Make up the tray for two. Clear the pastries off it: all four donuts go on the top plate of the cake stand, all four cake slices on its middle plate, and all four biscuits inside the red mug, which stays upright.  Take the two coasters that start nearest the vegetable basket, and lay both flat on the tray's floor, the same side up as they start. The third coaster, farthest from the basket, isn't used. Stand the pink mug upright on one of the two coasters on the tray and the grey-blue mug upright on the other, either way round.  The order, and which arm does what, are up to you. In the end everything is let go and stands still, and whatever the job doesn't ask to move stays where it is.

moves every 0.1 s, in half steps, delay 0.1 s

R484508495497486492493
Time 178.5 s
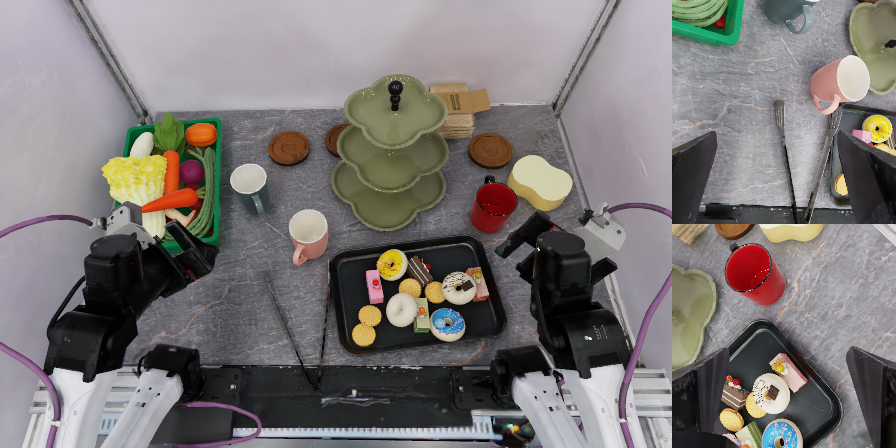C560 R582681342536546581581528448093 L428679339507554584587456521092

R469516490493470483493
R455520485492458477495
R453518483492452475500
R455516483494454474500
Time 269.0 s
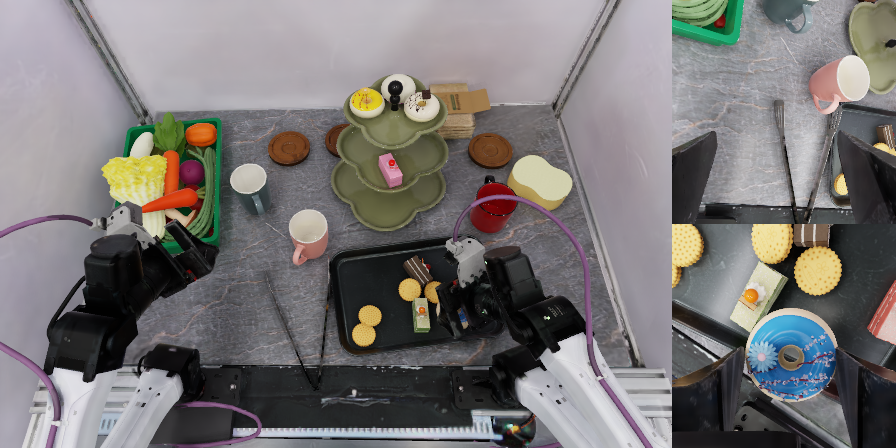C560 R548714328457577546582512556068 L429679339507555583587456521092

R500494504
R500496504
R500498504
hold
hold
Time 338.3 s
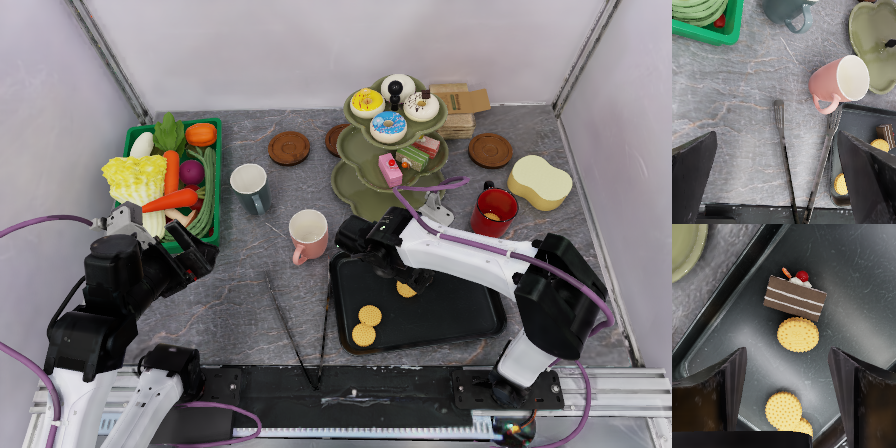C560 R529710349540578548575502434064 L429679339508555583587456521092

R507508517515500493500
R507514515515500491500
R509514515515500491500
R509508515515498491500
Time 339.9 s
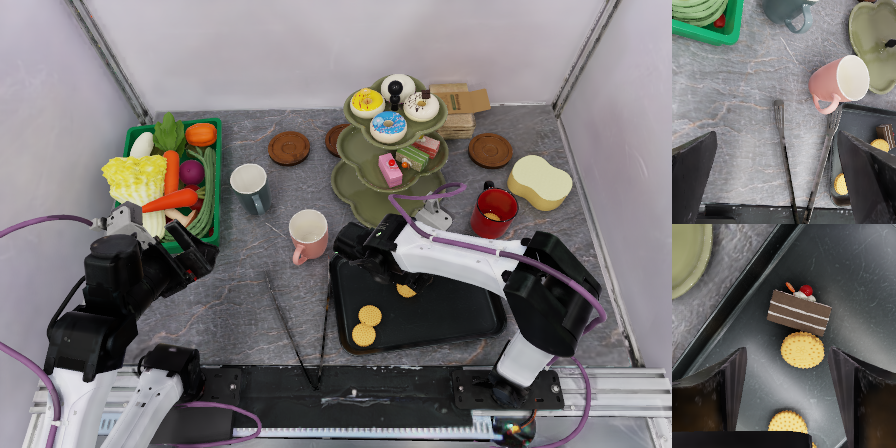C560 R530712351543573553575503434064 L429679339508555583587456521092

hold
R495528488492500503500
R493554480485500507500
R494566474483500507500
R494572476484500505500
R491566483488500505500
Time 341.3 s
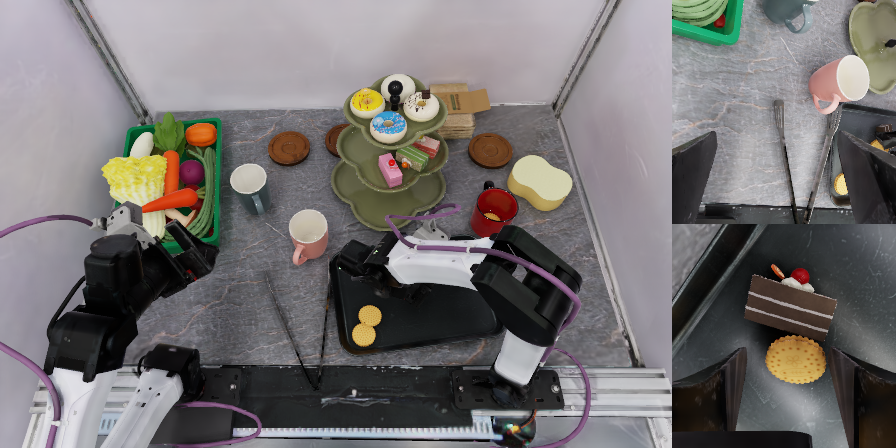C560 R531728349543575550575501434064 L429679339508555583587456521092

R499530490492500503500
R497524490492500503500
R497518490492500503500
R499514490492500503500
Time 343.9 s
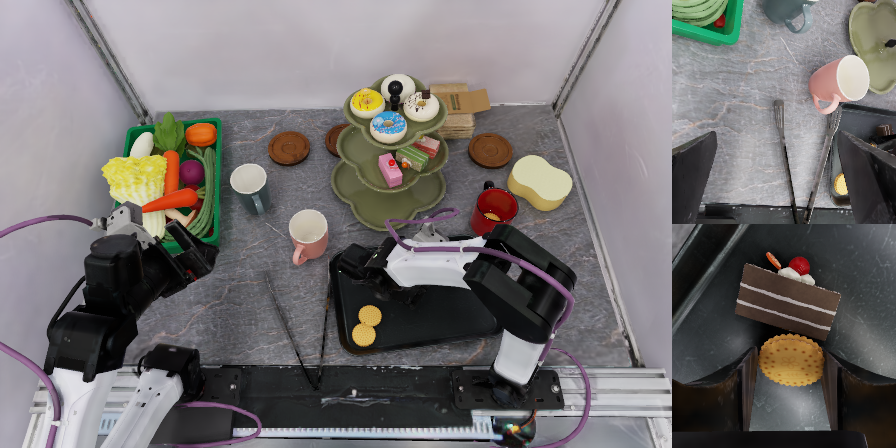C560 R530732347541577549576500435047 L429679339508555583587456521092

R500502500500502500484
R500488500502502504490
R498472502504502506490
R504452496502500504490
R512432495500500498490
R504408504
R493392518504500494490
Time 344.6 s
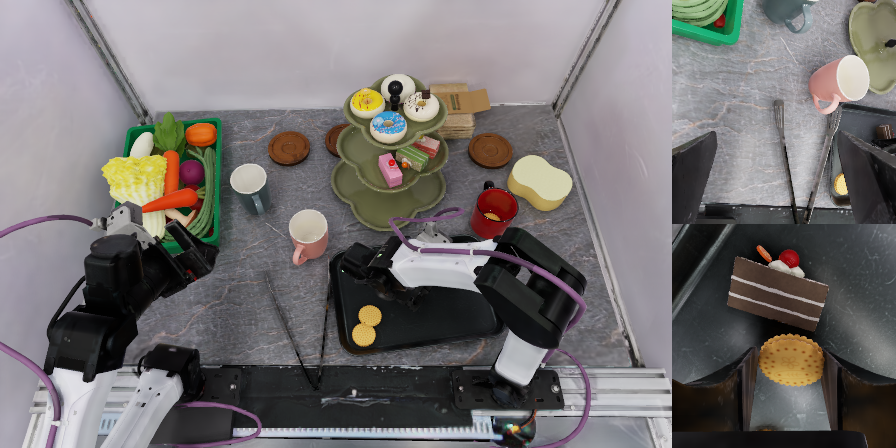C560 R532728345541579545576499435047 L429679339508555583587456521092

R484408525508500499490
R493432520508500499490
R505458510506500494490
R505464510508500497490
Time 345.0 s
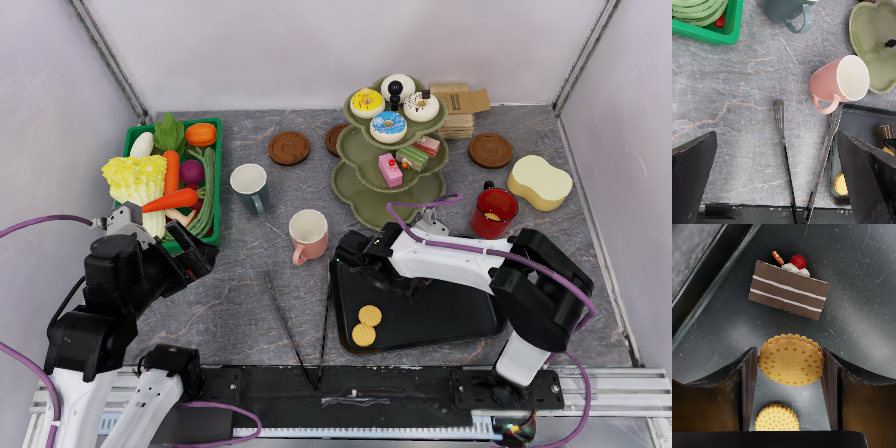C560 R529721346540580545576499435047 L429679339508555583587456521092

R499464516510500499490
R497464518510500501490
R497466518510500501490
R497474516510500501490
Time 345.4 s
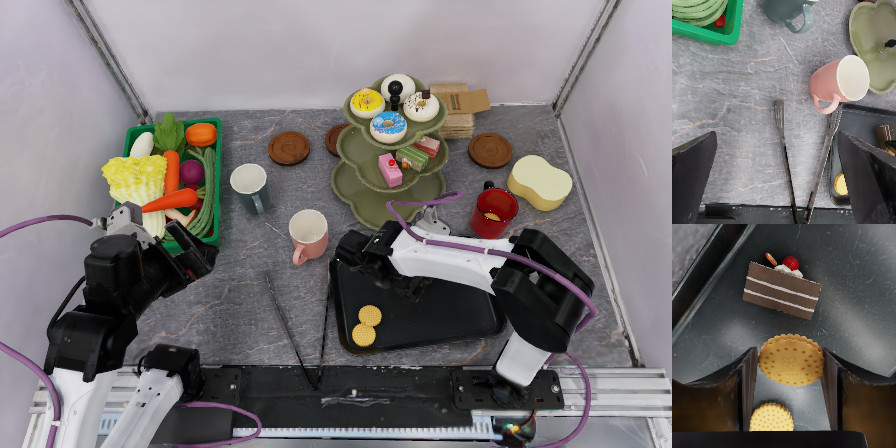C560 R529718346541580545576498435047 L429679339508555583587456521092

R501484512508500499490
R503494508506500496490
R504498506
R500500504
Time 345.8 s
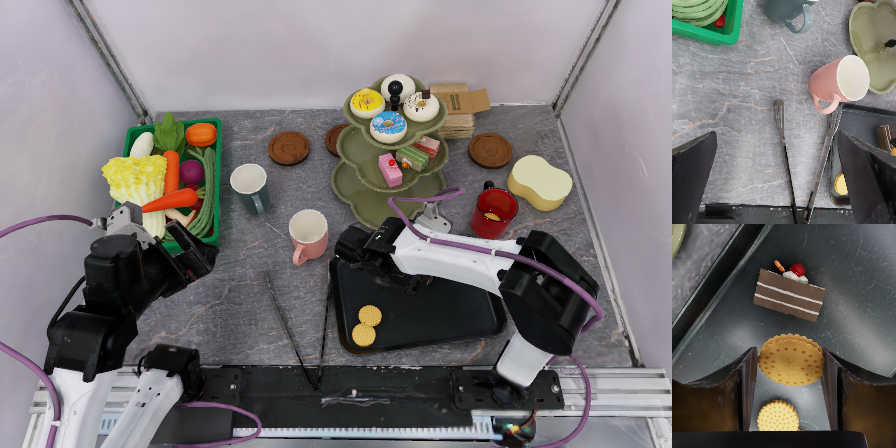C560 R530716347541578547576500435047 L429679339508555583587456521092

hold
hold
hold
hold
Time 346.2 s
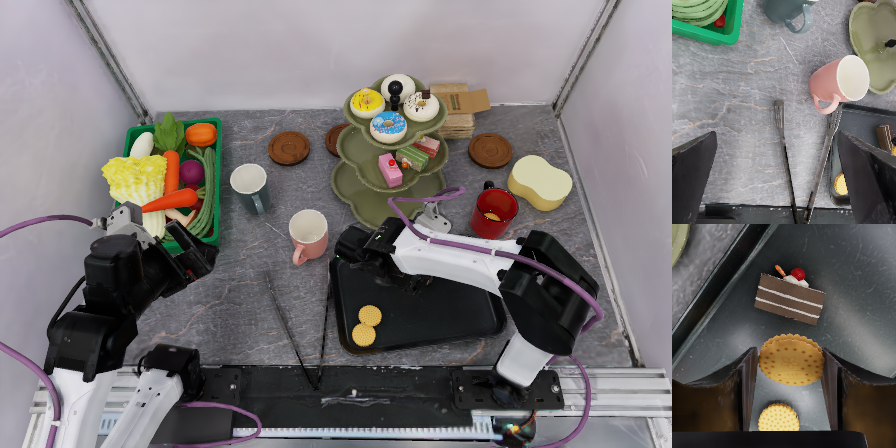C560 R530716348542577548576500435047 L429679339508555583587456521092

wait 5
R519496521492490503490
R537490543485482507490
R547486553483476509490
R555484550481474509490
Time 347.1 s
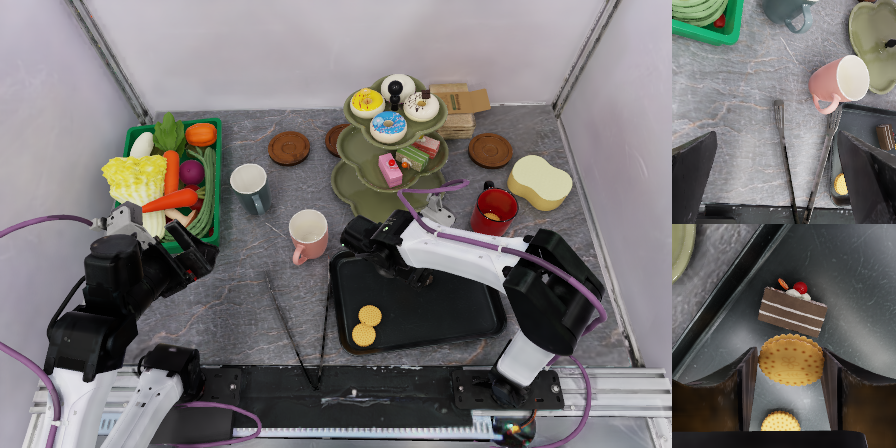C560 R533715352540578547576500435047 L429679339508555583587456521092

R554492538479472509490
R556498534477472508490
R560498536477474508490
R562494536479476511490
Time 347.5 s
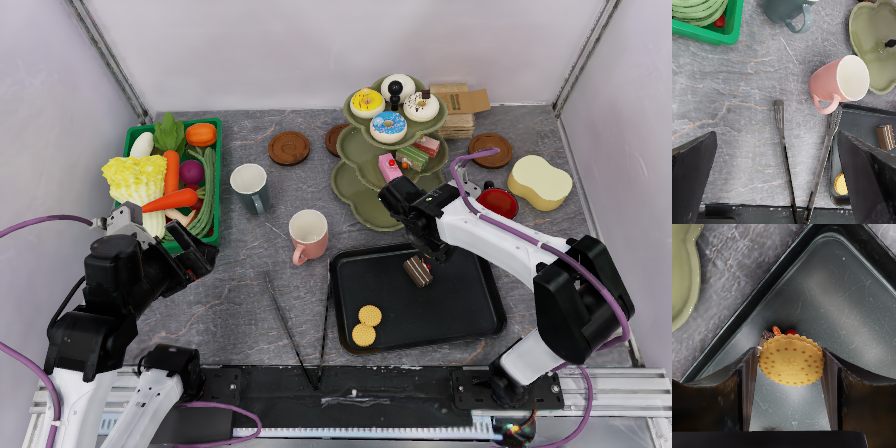C560 R546711362536583542579498438047 L429679339508555583587456521092

R554490538481476513490
R549482545485478515490
R544474555491480517490
R546476559491482517490
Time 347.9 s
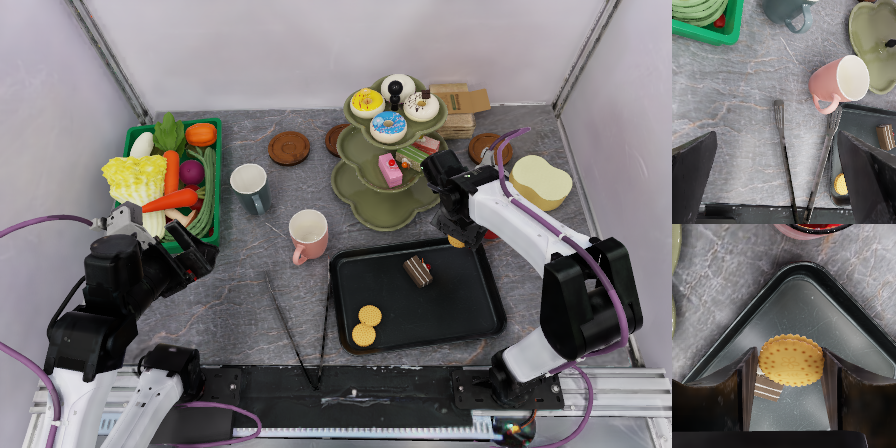C560 R559708368532588536580495440047 L429679339508555583587456521092

R546484559491484515490
R548486559491486515490
R545486553491488513490
R529488540493488514490
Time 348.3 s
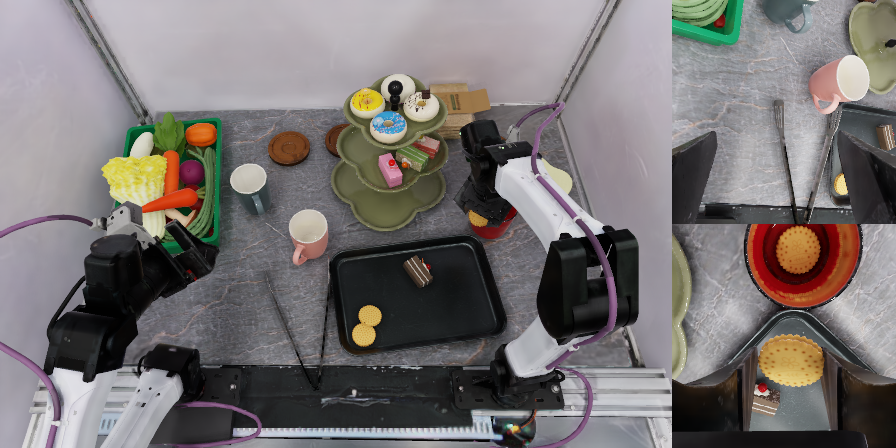C560 R570705378528590533580497440047 L429679339508555583587456521092

R522492534493486512490
R516496527493486512490
R516496527493488512490
R514494525495490510490
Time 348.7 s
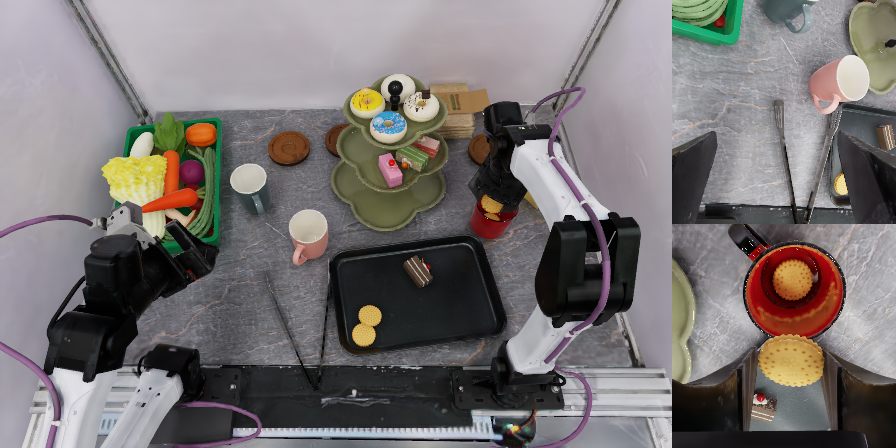C560 R575704382526591531580498440047 L429679339508555583587456521092

R511496521495490510490
R503498516497490510490
R501498514497490510490
R501500514497490510490
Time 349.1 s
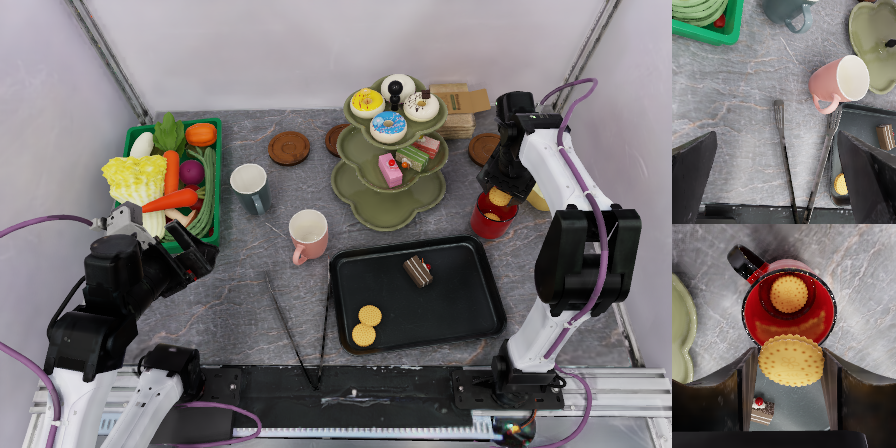C560 R579702385525592529580497441047 L429679339508555583587456521092

R501498516497490510490
R503498518499492510490
R499500514499492508490
R493502508499492508490
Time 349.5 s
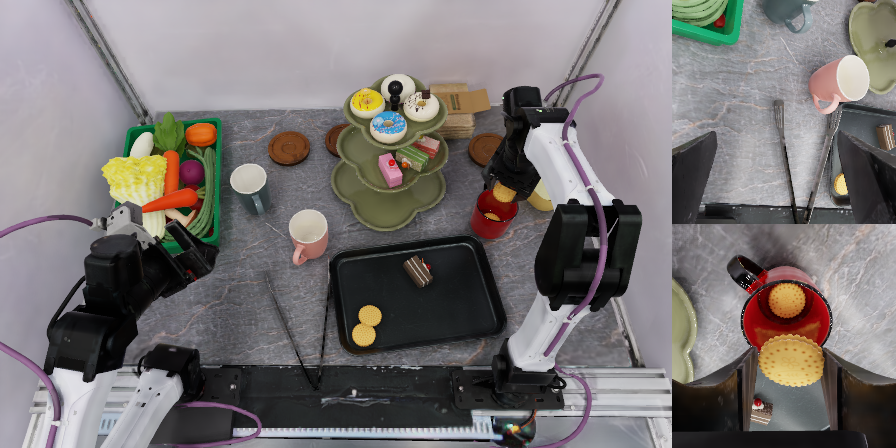C560 R581702387524593528581498441047 L429679339508555583587456521092

R490502505499492508490
R488502505501492508490
R487502507501492508490
R489502507501492508490
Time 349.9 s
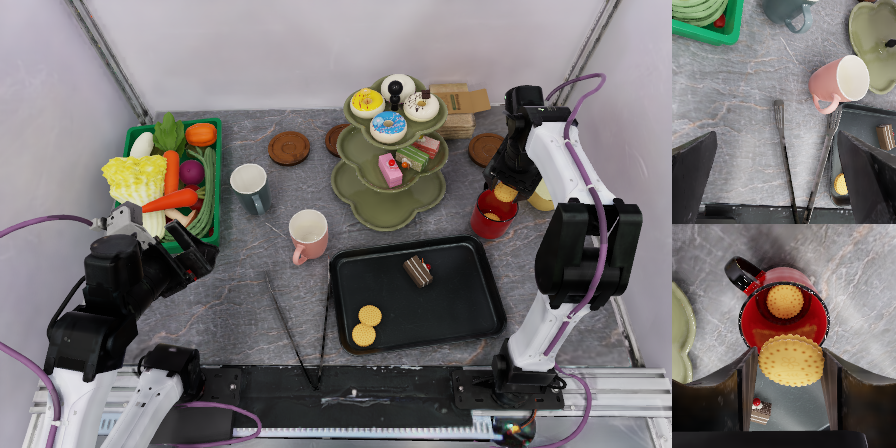C560 R581702387523593528581498442047 L429679339508555583587456521092

R491502507502494506490
R493502508502496504490
R495500508
R497498508
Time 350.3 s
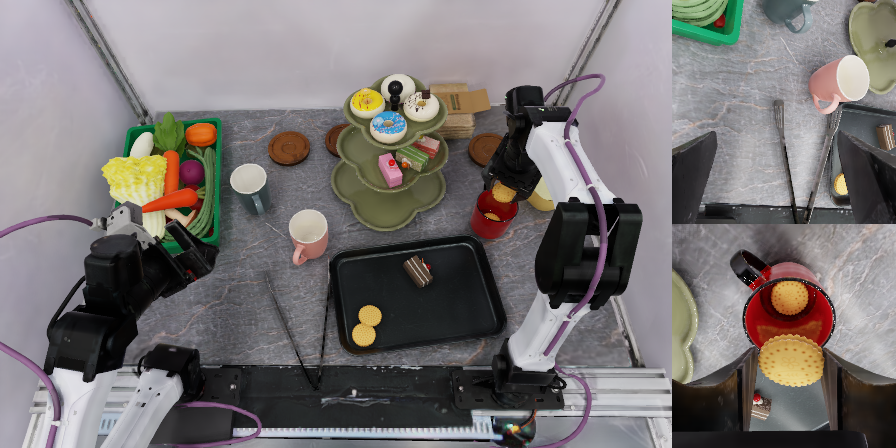C560 R579702387519594528583500444047 L429679339508555583587456521092

R499498508
R502498506
R502498504
hold
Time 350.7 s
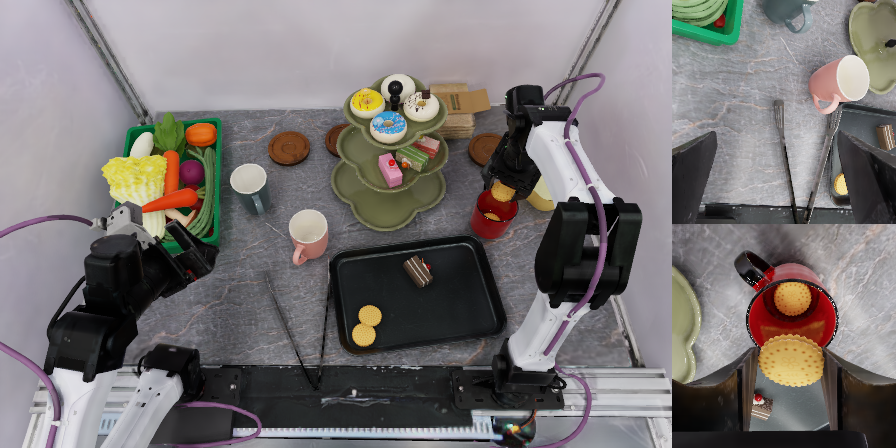C560 R579702388519594529583500444047 L429679339508555583587456521092

hold
hold
R504526506502500498490
R507548511
R507552509502500498490
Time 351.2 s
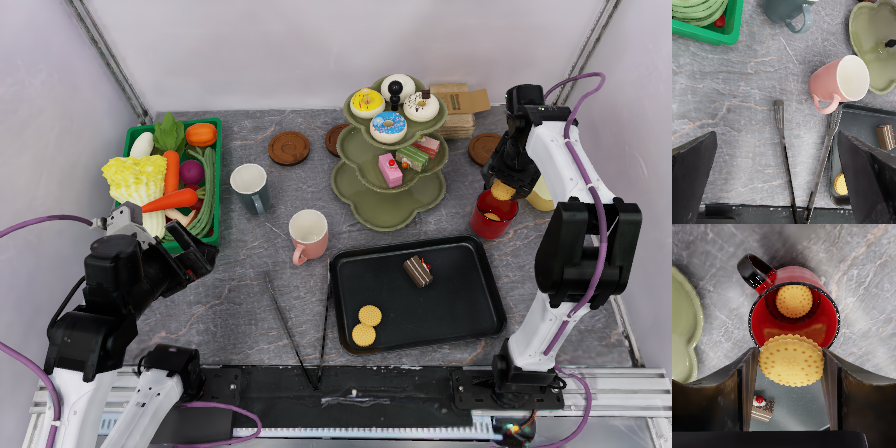C560 R579703390519593532583502444047 L429679339508555583587456521092

R506564496
R505560490
R503554488
R503544488496500500490
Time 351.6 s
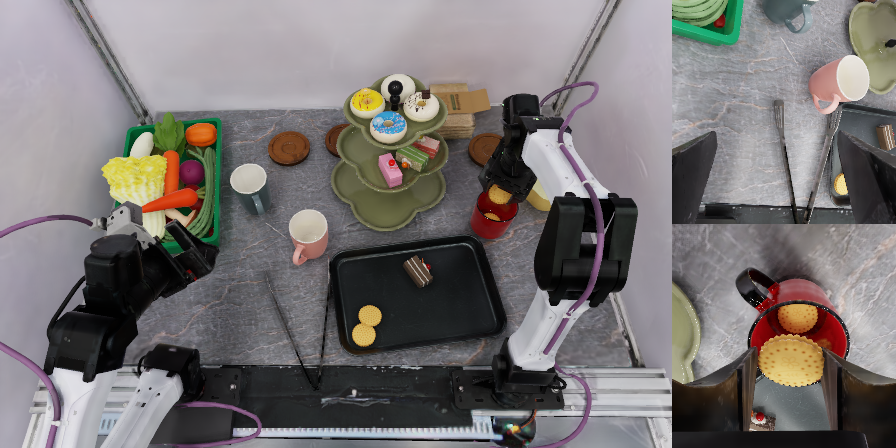C560 R580710390519593532583502444047 L429679339508555583587456521092

R503538488
R503536488
R503538484494500500490
R503538482492500499490
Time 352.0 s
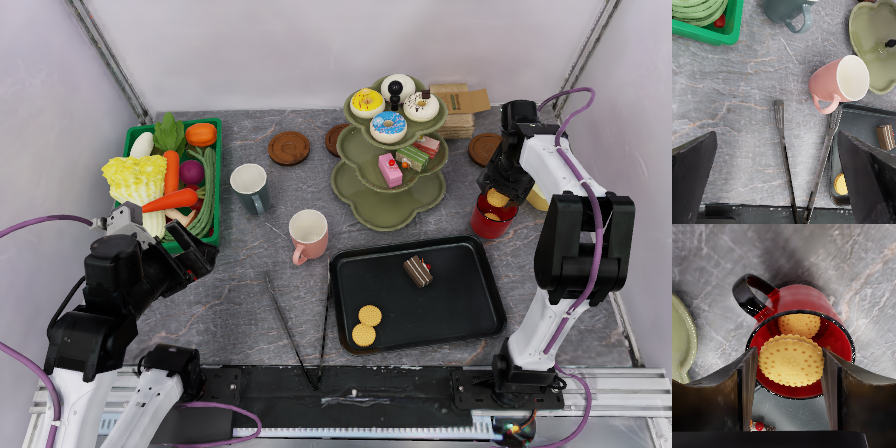C560 R580713390519593532583502444047 L429679339508555583587456521092

R503538484492500499490
R501538482494500500490
R501536482494500500490
R501532480494500500490
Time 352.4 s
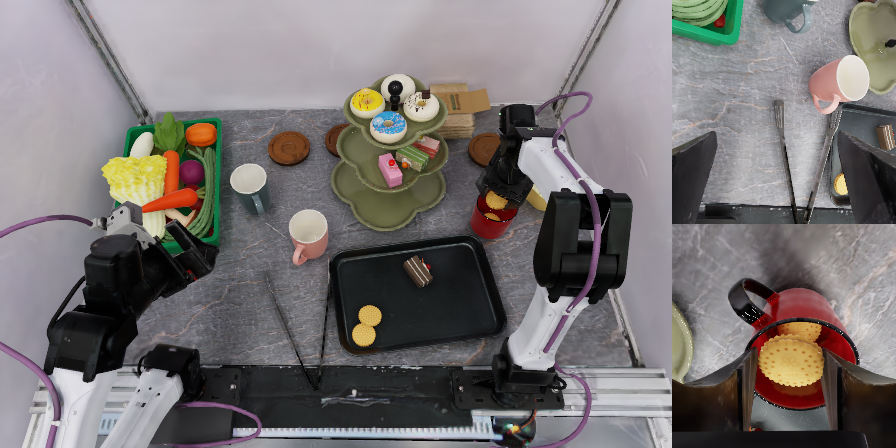C560 R580716390519593532583502444047 L429679339508555583587456521092

R501526484
R501522484494500500490
R501522484494500500490
R501520484494500500490
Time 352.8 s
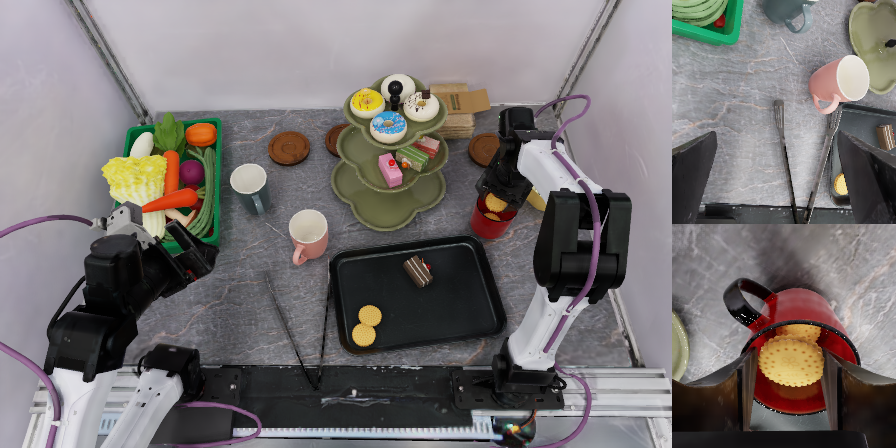C560 R580717390519593532583502444047 L429679339508555583587456521092

R501520484
R501518484
R501512488
R501504492
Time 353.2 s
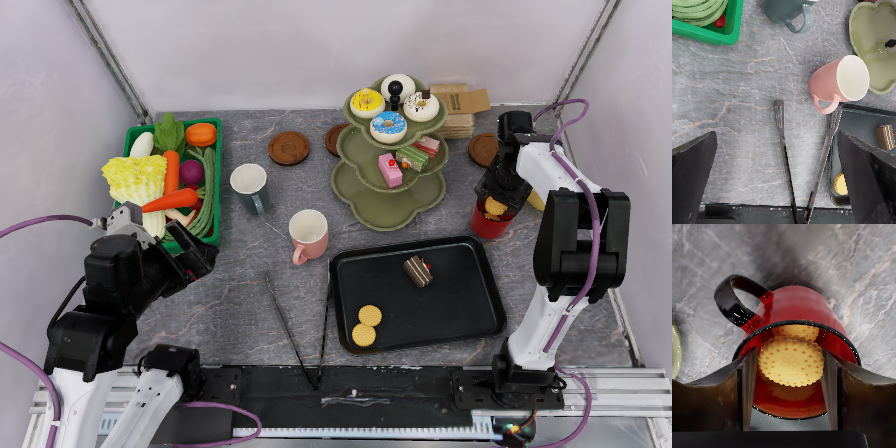C560 R580719389519593530583501444047 L429679339508555583587456521092

hold
R502500498500500500514
R502500498500500500506
hold
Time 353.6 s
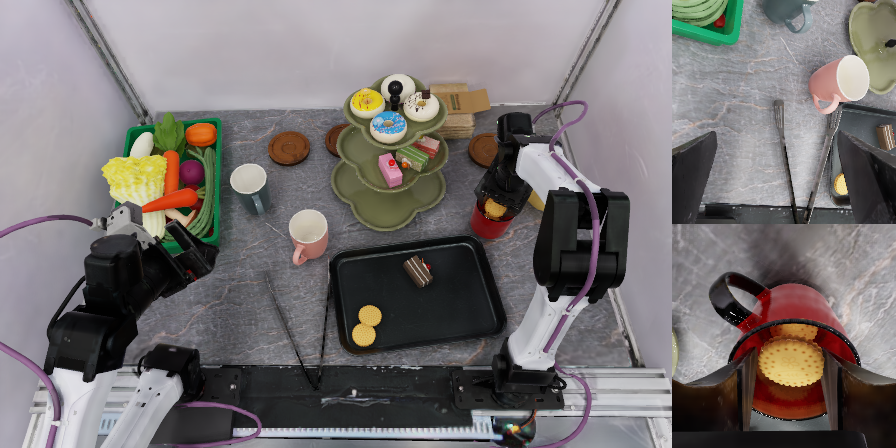C560 R580719388519593530583501444054 L429679339508555583587456521092

hold
hold
hold
hold
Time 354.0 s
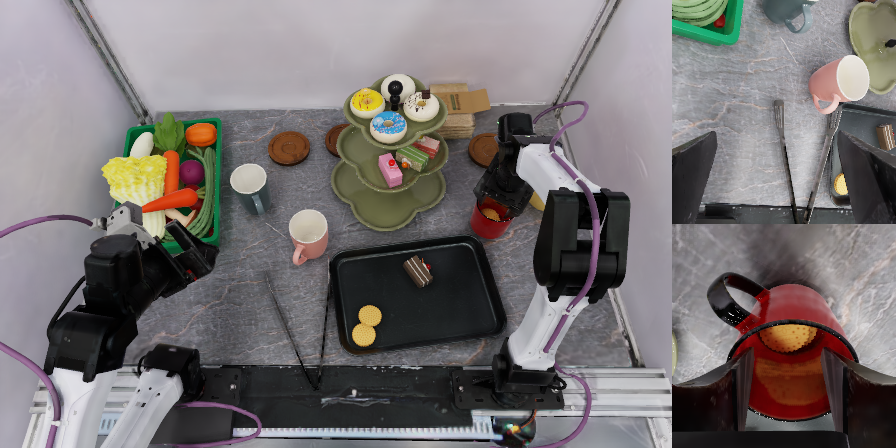C560 R580719388519593530583501444053 L429679339508555583587456521092

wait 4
R500484500504500500500
R500472502508500499500
R499462490506502500500
R499454478502502500500
R494424474494502500500
R488400469484504499500
R460408469494500500500
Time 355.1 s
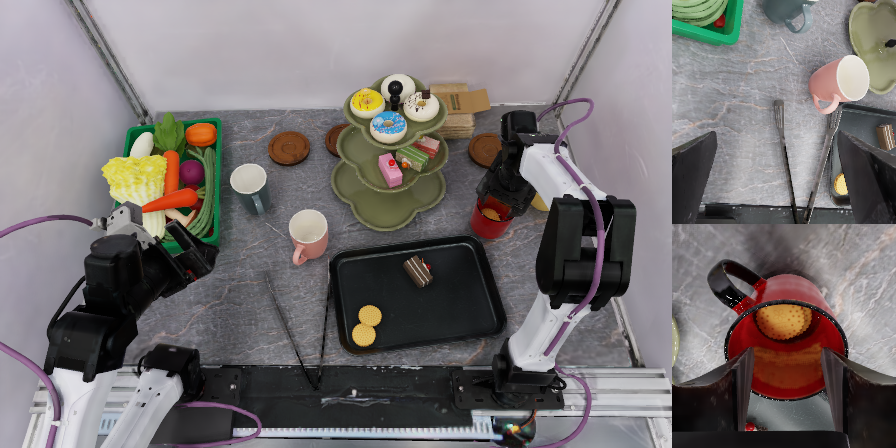C560 R580712386519594528583500444053 L429679339508555583587456521092

R436428466506498498500
R425468453508498497500
R422484443506498496500
R430490445506500496500
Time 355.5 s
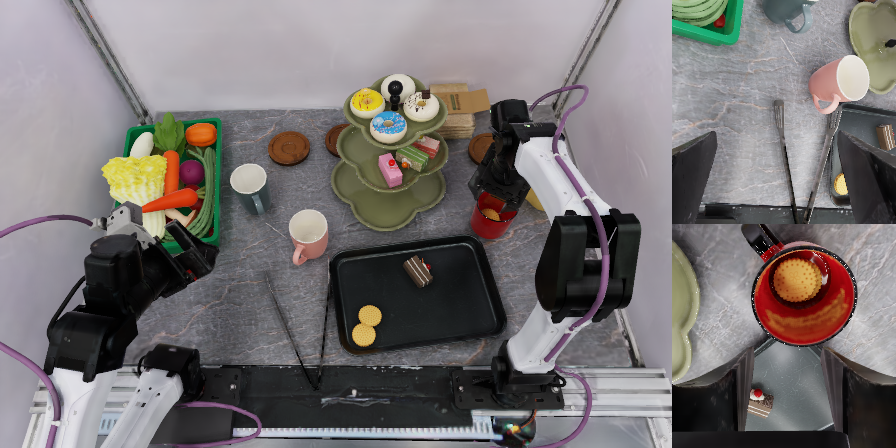C560 R570704381518593532585501448053 L429679339508555583587456521092

R434494443506502496500
R451492459506502496500
R449490460508502497500
R447492458508502497500
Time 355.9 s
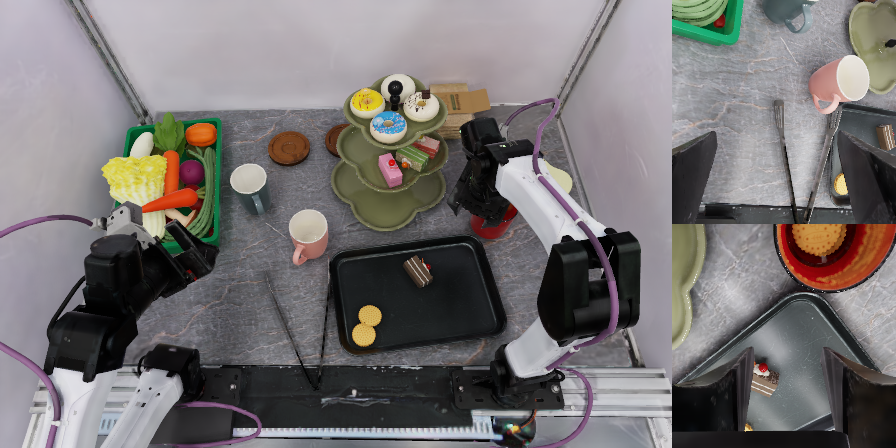C560 R561705373518592534587501451053 L429679339508555583587456521092

R436498446506500496500
R449494458506502498500
R451494459506504498512
R451494453506504496512
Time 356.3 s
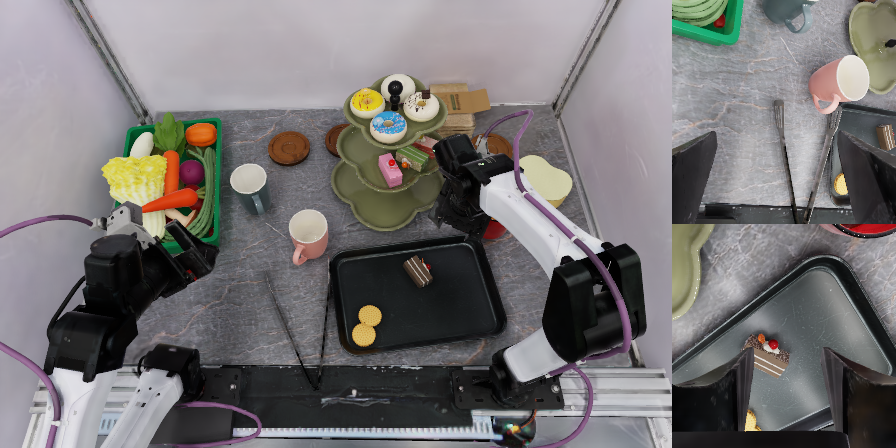C560 R552705367517592537589502454055 L429679339508555583587456521092

R440498440506502494509
R451496451504502496500
R457496453506504496500
R457498453506504494500
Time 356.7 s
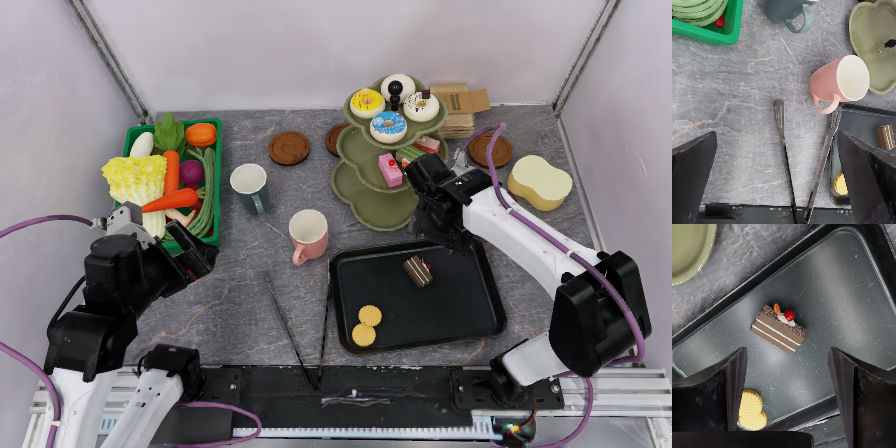C560 R542705359515591539591503458064 L429679339508555583587456521092

R446500442507502492500
R455496453504500494500
R461496455504504494500
R461498455506504494500
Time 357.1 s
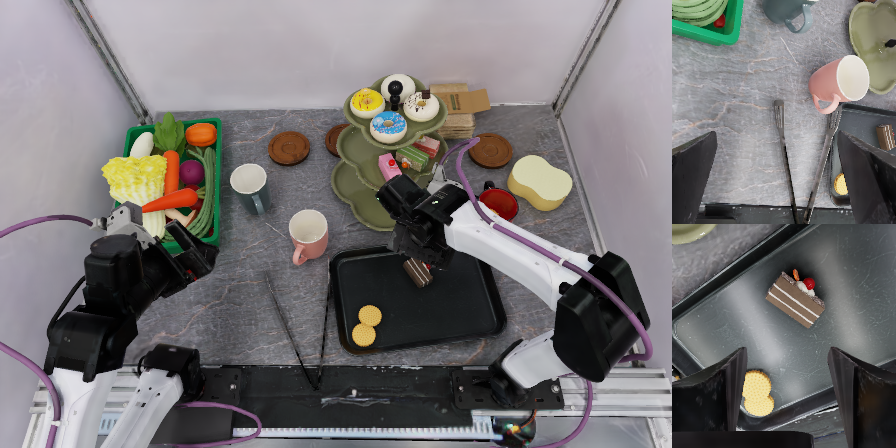C560 R533706352514590541593502462064 L429679339508555583587456521092

R447500446507500492500
R455500457506498494500
R457502461504500494500
R452500463506498494500
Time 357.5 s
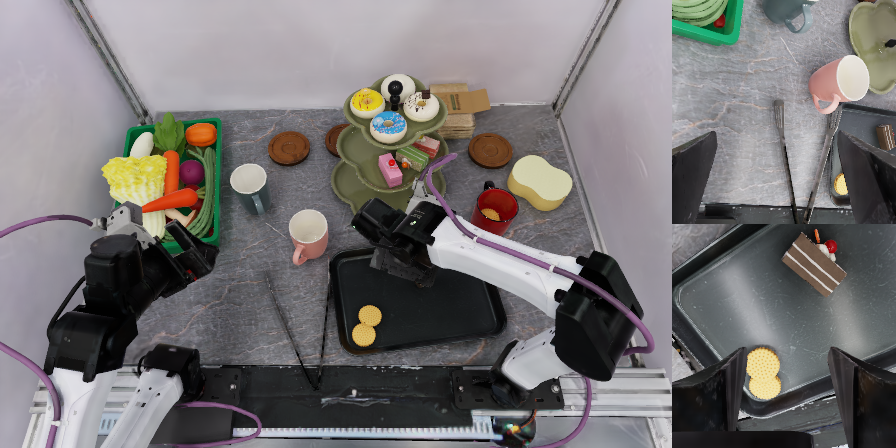C560 R525707345513589543594502467064 L429679339508555583587456521092

R439498456507492492500
R442494462506492494500
R448492472508496497500
R459494477508500499500
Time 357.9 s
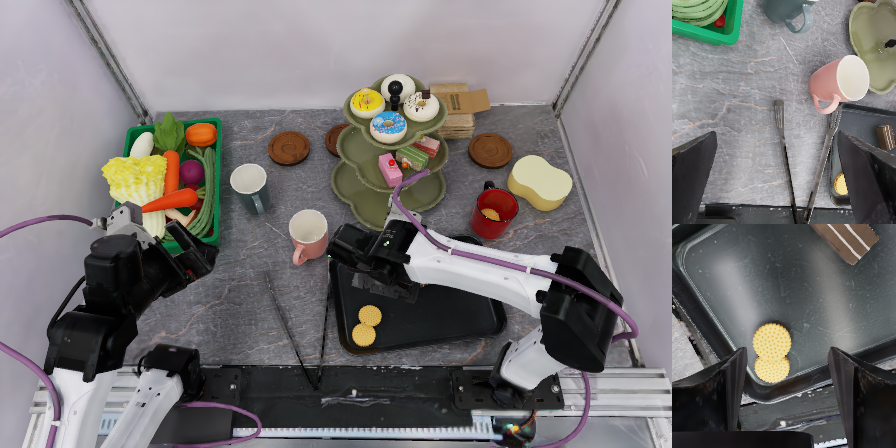C560 R515709337512589544596500473064 L429679339508555583587456521092

R461498477508498497500
R461498477508496497500
R473494488508500497500
R482498499508502499500
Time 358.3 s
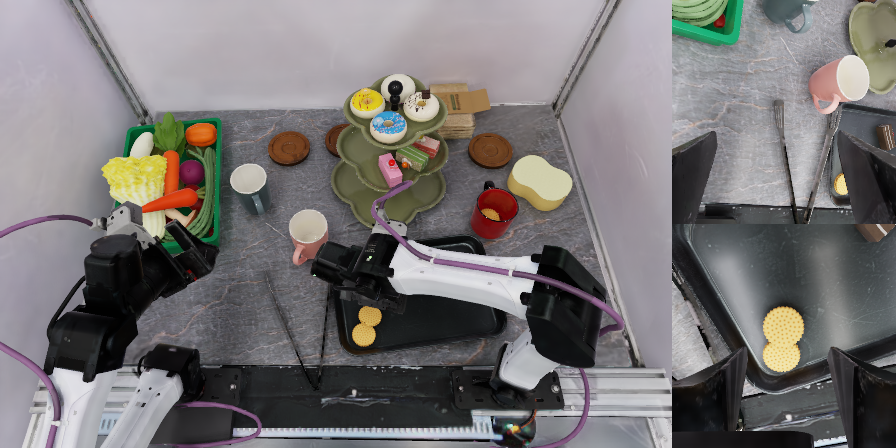C560 R510711333511589545597499477064 L429679339508555583587456521092

R490502503508504499500
R492506503508504499500
R492510503506504498500
R494516502506502498500
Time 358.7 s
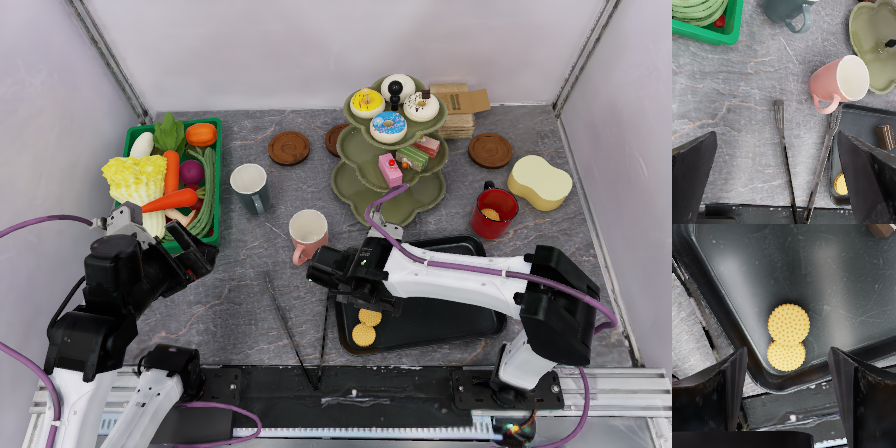C560 R509712333511589545597500476064 L429679339508555583587456521092

R496518500506502496500
R498520498506502496500
R498514500506502496500
R498508500506502496500
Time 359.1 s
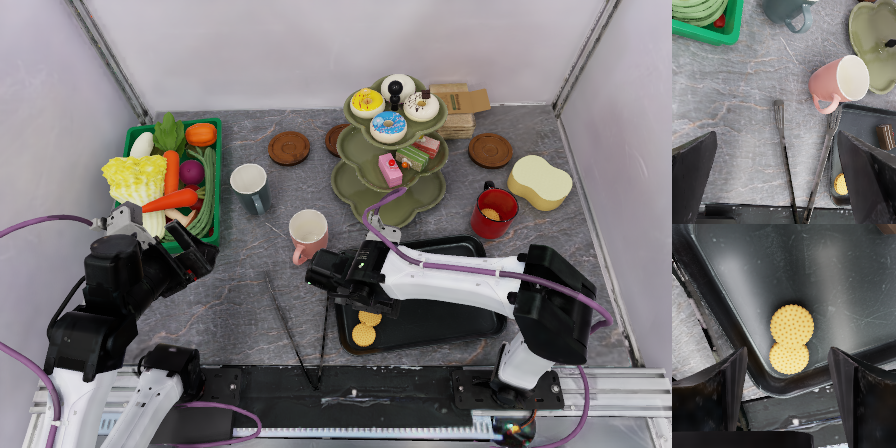C560 R509714332511589545597500476064 L429679339508555583587456521092

R500504502506502496500
R502502502506502496500
R502502502504502496500
R502502500504502496500
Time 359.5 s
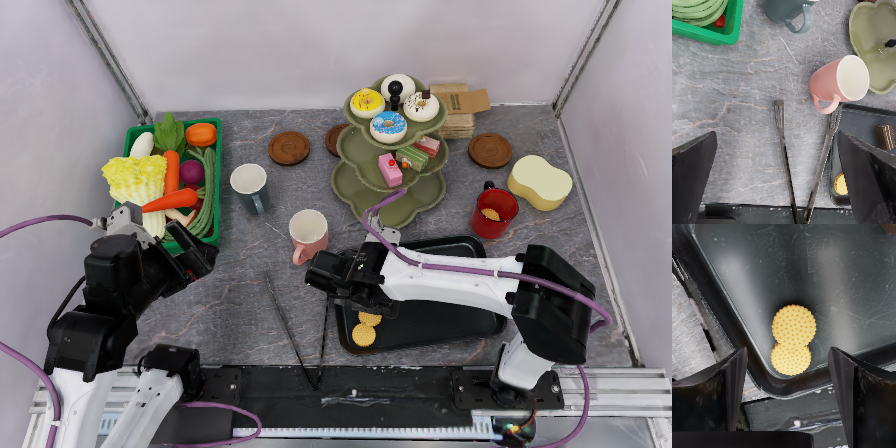C560 R508714333510588546597501476064 L429679339508555583587456521092

R502502500504502496500
hold
hold
R504498500
